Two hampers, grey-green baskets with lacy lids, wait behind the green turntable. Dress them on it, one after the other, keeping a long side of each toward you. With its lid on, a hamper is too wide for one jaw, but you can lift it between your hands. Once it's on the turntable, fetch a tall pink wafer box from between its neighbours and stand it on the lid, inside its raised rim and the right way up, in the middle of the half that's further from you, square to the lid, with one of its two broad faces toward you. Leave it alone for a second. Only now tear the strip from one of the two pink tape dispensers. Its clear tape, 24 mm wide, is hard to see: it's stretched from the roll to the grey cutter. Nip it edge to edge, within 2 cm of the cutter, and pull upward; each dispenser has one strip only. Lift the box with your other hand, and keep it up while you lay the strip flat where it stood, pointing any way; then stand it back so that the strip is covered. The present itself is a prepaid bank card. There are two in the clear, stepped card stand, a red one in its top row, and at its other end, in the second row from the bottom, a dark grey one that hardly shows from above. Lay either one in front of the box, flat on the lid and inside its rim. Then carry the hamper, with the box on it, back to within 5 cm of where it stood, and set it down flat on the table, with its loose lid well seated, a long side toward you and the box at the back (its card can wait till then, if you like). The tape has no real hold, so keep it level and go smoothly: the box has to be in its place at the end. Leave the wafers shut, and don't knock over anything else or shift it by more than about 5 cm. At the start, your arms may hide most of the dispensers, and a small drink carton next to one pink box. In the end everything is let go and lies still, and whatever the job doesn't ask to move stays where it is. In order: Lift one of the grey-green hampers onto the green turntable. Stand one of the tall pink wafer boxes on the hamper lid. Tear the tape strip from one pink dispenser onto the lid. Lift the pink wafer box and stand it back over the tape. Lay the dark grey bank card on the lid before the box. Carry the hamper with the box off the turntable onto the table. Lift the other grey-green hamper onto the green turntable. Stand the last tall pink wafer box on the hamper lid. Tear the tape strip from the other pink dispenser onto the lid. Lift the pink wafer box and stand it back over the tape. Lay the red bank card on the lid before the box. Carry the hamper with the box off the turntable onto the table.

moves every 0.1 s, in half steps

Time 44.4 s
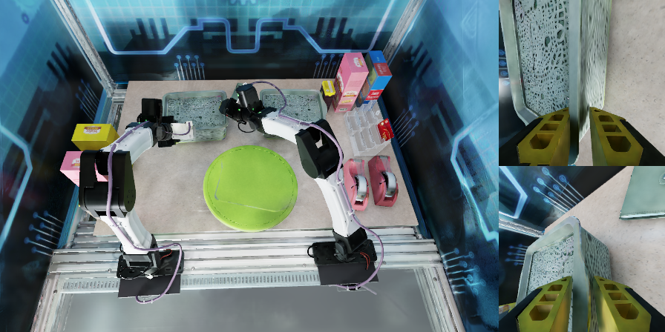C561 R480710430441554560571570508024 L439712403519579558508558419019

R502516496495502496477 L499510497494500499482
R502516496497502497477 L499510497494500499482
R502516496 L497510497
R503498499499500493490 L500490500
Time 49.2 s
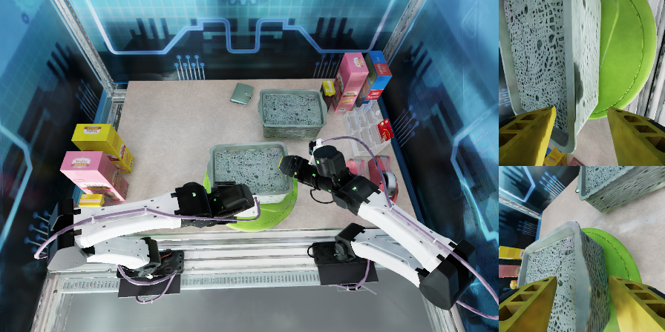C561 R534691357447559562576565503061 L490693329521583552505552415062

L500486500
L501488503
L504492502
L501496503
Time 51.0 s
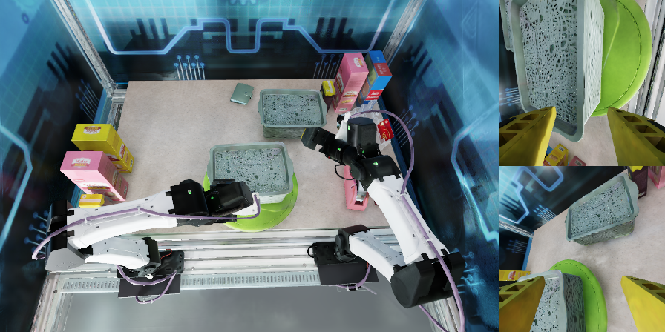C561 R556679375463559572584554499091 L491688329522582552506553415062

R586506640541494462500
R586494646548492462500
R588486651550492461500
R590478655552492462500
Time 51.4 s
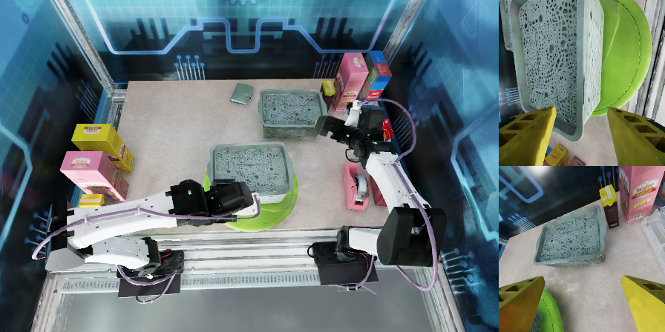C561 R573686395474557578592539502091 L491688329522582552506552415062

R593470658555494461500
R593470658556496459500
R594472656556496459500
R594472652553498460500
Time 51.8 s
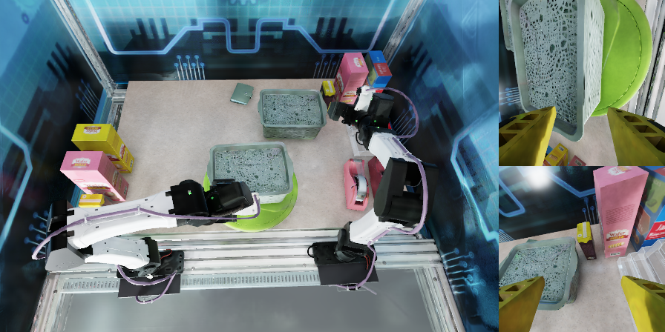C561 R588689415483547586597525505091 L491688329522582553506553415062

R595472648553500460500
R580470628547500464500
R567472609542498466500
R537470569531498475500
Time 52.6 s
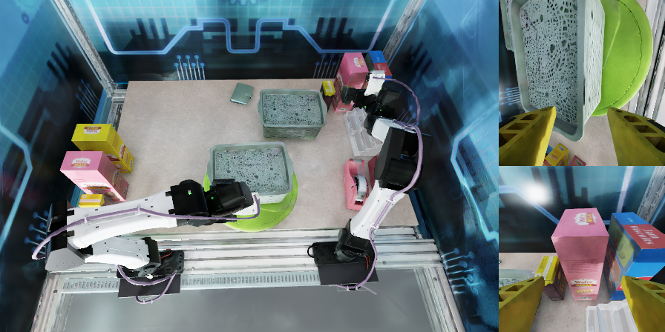C561 R605688439492528596600503507091 L491688329522582553506553415062

R499492513509498495500
R498496510506498496500
R499500506
R498500504
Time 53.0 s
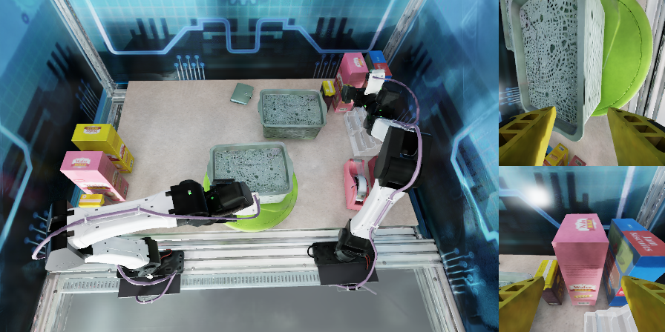C561 R605687440492525596600501508091 L491688329522582553506553415062

hold
hold
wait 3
R497504512
R497504525
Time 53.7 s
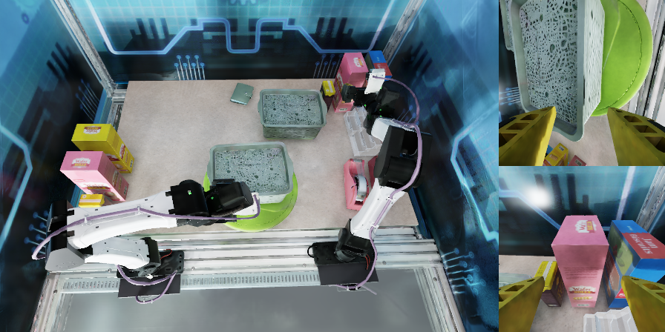C561 R605686441492524597600501508091 L490688329522582553506553415062

R495510544
R496514549
R491518540
R490524531494500504489
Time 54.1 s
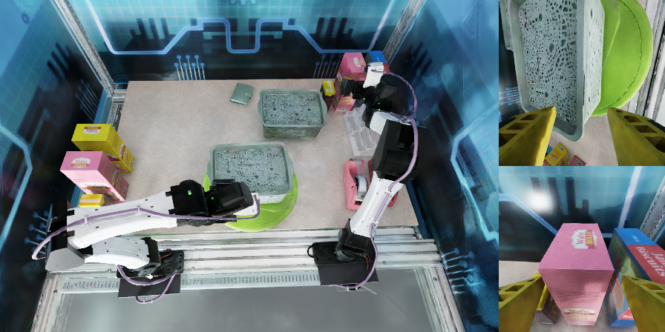C561 R605686449491522597600500509089 L490688329522582553506553415062

R493528525492502503489
R496530523492502503494
R494532519490502502500
R493528515489502504500
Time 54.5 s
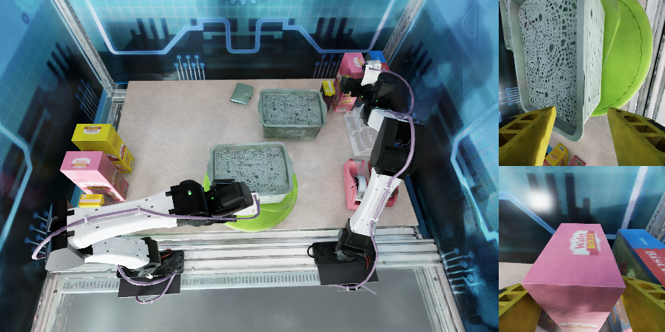C561 R605687453490521597599500510081 L490688329522582553506553415062

R494526513492504503500
R495530511492504503500
R496534509489504504500
R498532510492504503500
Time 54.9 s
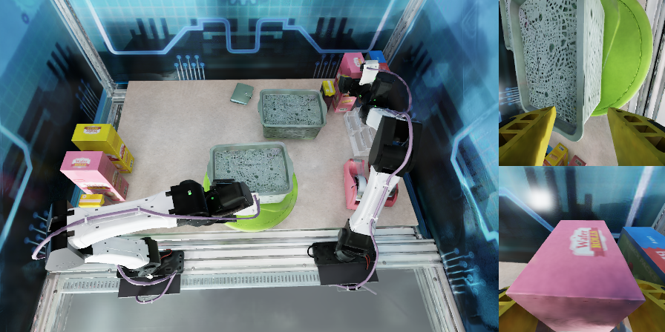C561 R604689455489522597599500511081 L490688329522582553506553415062

R499522506492506503500
R499518502492506503500
R498514499492506503500
R500514500492504503500
R500516500492506503500
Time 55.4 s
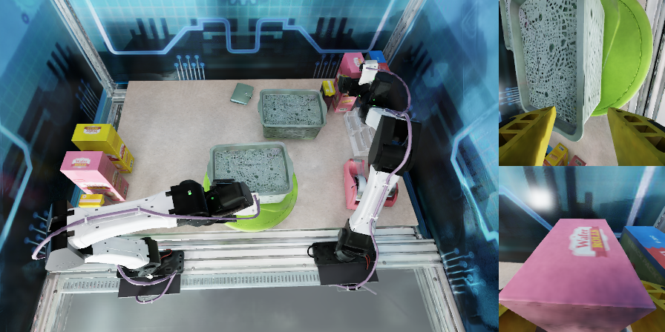C561 R604690456489522597599500511081 L490688329522582553506553415062

R501516498492506503500
R499518497492504503500
R499516497494502504500
R501512498
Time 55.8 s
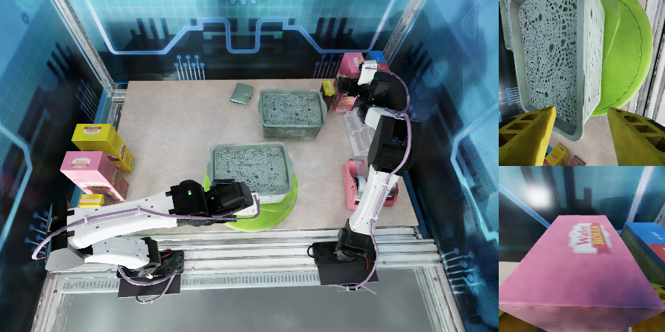C561 R604691456491524597600501509081 L490688329522582553506553415062

R501508498
R501506498
R501506498
R501506498
R500504500
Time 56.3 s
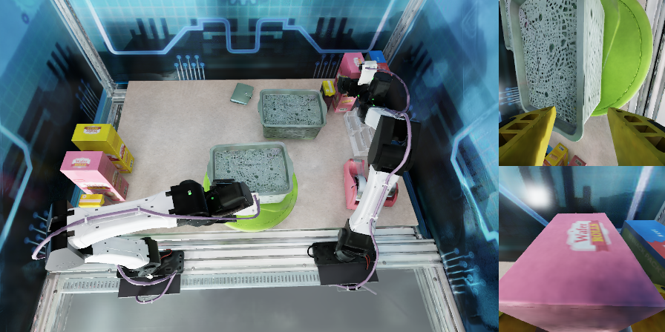C561 R604691456491525596600502509081 L490688329522582553506553415062

R501504498
hold
hold
hold
R498500499501500498471
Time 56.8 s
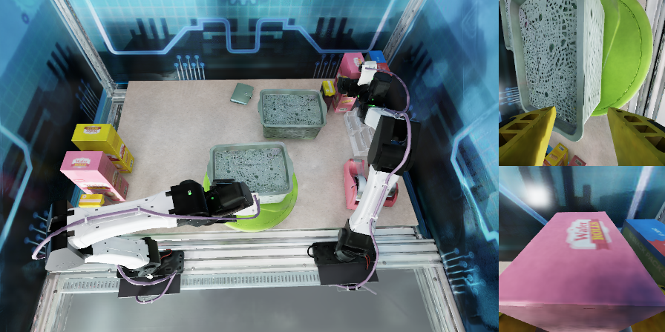C561 R604692456491525596600502509075 L490688329522582553506553415062

R498500499501500498471
R501502498500500500484
R503502499501502498490
R501502498501502498491
R501500498501500498491
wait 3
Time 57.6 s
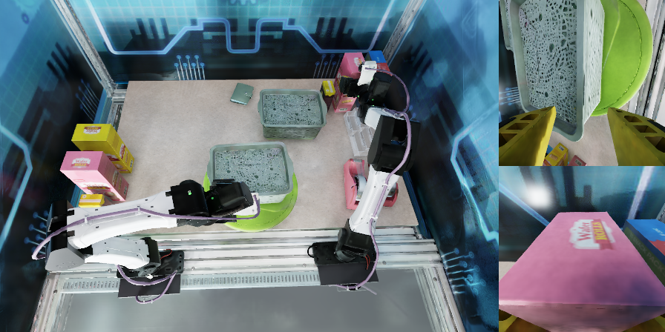C561 R603692456490525596600502509062 L490688329522582553506553415062

hold
R501468503505500498490
R501436507511500496490
R500380511515500496490
R501322513522500495490
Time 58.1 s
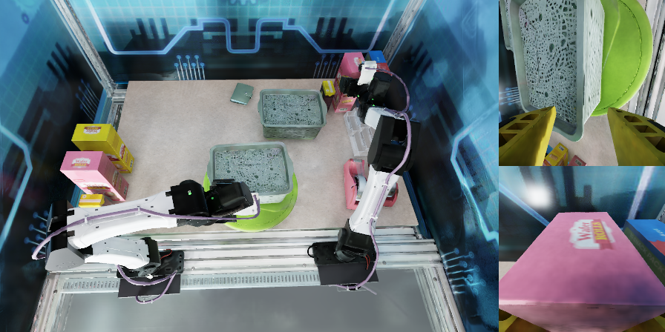C561 R603692456490525596600502509062 L490688329522582553506553415062

R498272505524498491490
R491226496532494488490
R472200470537486486490
R454188446542476484490
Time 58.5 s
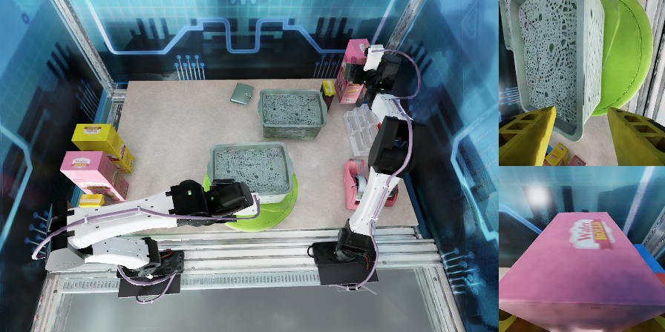C561 R604675457491528596600500509062 L490688329522582553506553415062

R426216416539464487490
R398250395533452491490
R375298378524442495490
R357330365519436497490
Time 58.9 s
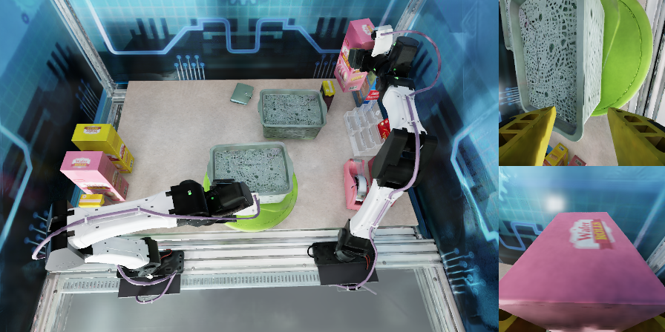C561 R594651446476523594597498526062 L490688329522582553506553415062

R344364355514430498490
R338390348510426498490
R342408345510424498490
R345416342512424499490
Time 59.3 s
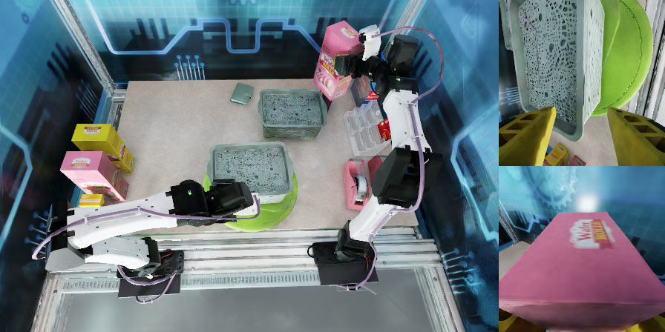C561 R575644431452525584587499550062 L490688329522582553506553415062

R348420337513424499490
R349420333515424500490
R350418331517424501490
R355422329516426503490
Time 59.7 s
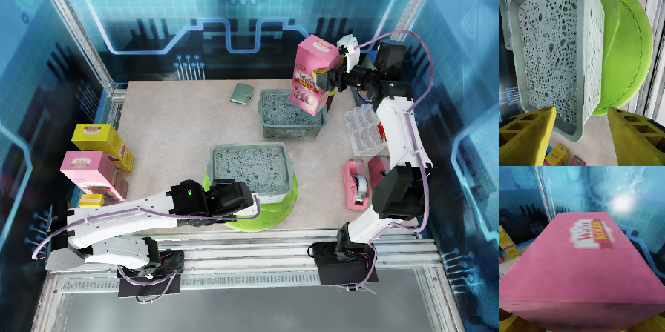C561 R551641410425527561563500577062 L490688329522582553506553415062

R359426327514428504490
R364432325513428506490
R371434323512428508490
R376436323510430507490
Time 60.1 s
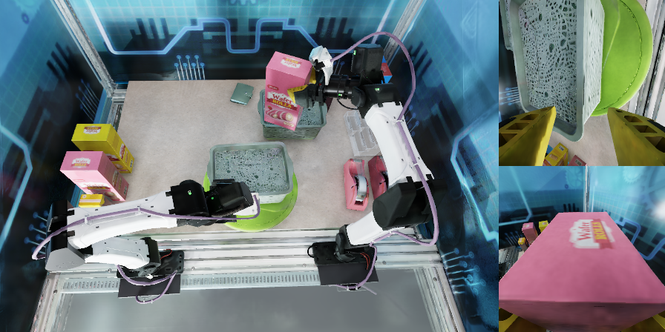C561 R532638392412527538540500592062 L490688329522582553506553415062

R383438327509430509490
R390436330510430511490
R414450354508440512490
R437464377508448512490
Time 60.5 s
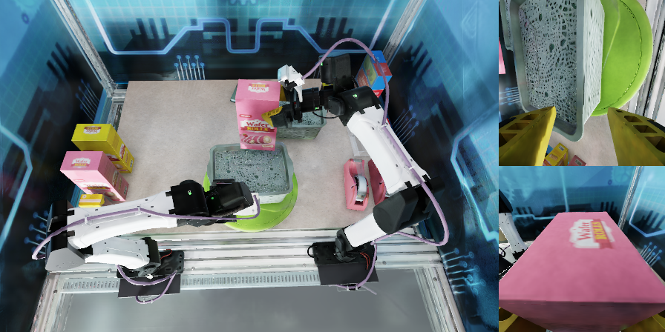C561 R512640373405529509510502599062 L490688329522582553506553415062

R467486413504464511490
R487508437500476509490
R499498453500482509490
R501464459509486515490
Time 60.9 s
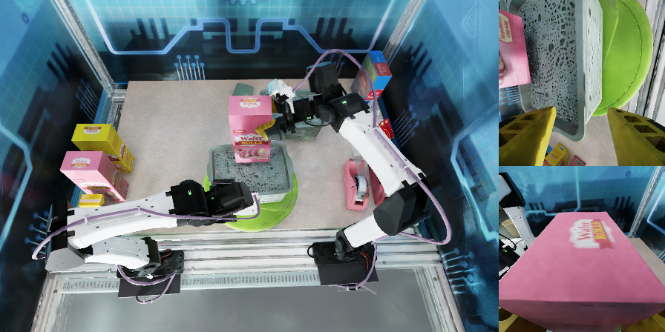C561 R507646366405530498499505600062 L490688329522582553506553415062

R503456464508488512490
R502456466508488512490
R502456466506488511490
R502456466506488511490
R501456468506490511490
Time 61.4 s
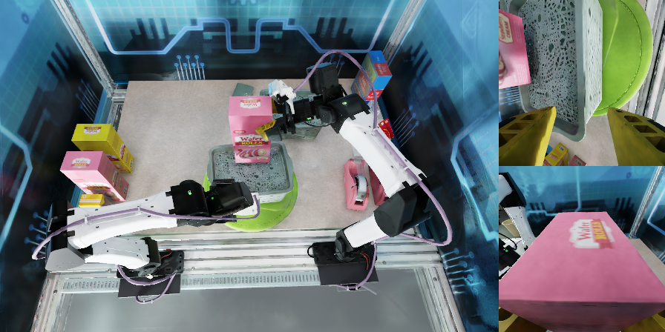C561 R507646365404529497499504600062 L490688329522582553506553415062

R503458469506490511490
R503466475505492509490
R501478487502494505490
R499490497
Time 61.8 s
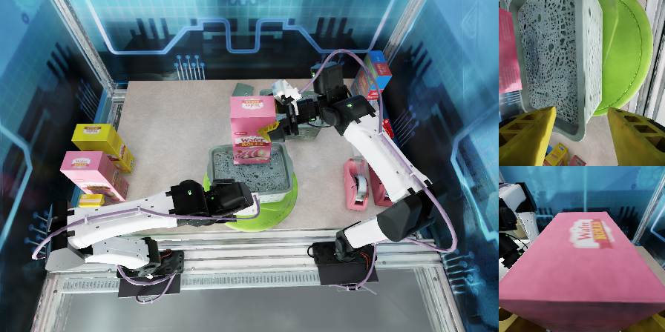C561 R508641361403525494494502600062 L490688329522582553506553415062

R498496504
R498498505
R498502505
R499506506
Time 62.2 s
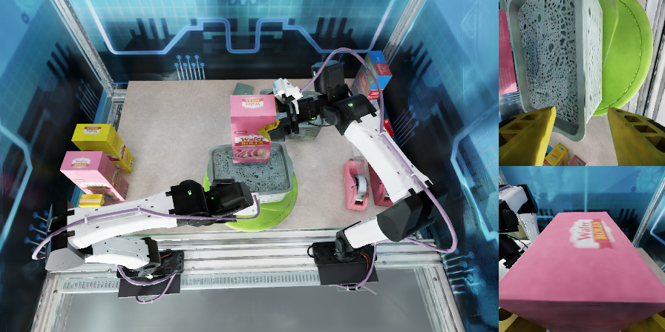C561 R508640361403525494494501600062 L490688329522582553506553415062

R499508506
R499508506
R497508507
R498508505
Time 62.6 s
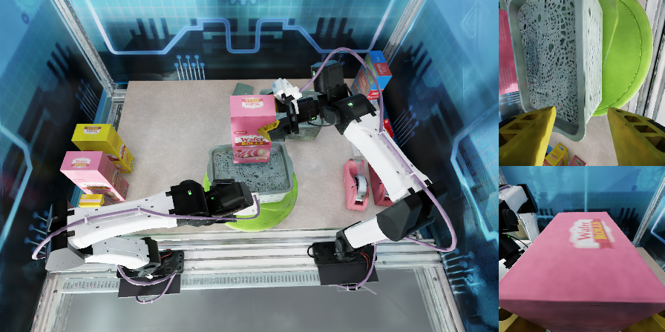C561 R507640361403525494494501600062 L490688329522582553506553415062

R500504504
R501502503
hold
hold
R498508504502498501490 L495480498491502487530
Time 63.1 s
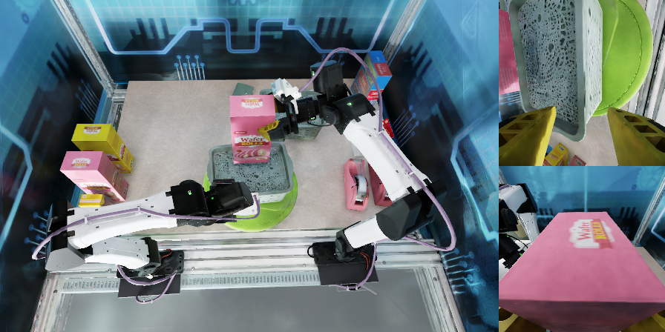C561 R507641362403525493494502600062 L490688329522582552506553415069

R497514503504494502490 L488460492483504475530
R496524505506492501490 L477428503473508453516
R495530506505490502490 L469400515465512436500
R496534505505492502490 L468382538467518423500
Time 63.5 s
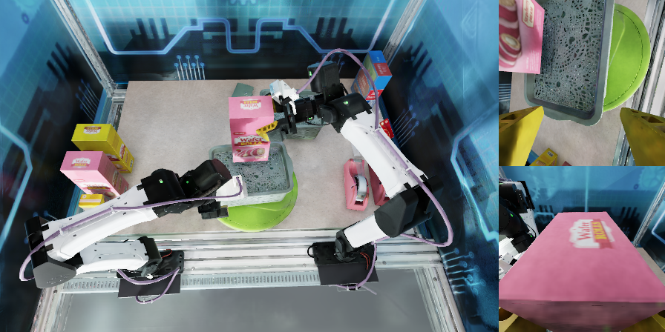C561 R507643363404526493492499600062 L485682332533583546518542411092

R497540501503494503490 L482372549470526416500
R499542497499496502490 L504370554476536408500
R502542496 L523364556484546403500
R502524495 L549364557491552399500
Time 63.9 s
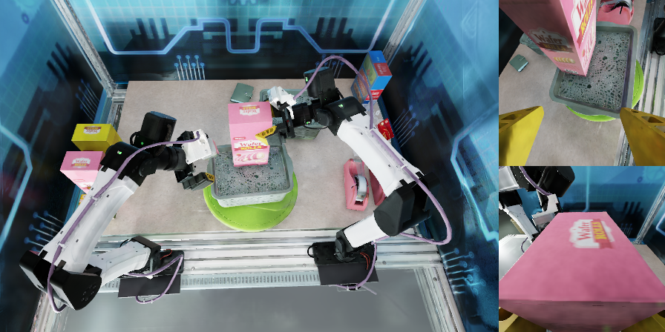C561 R506649363404527491491501600062 L476668349564569533534513407092

R502512495 L562356561498554398500
R502502495505498504530 L571358552505552406500
R502500495505498504530 L566362543511546417500
R502502495503498503521 L549386518514536440500
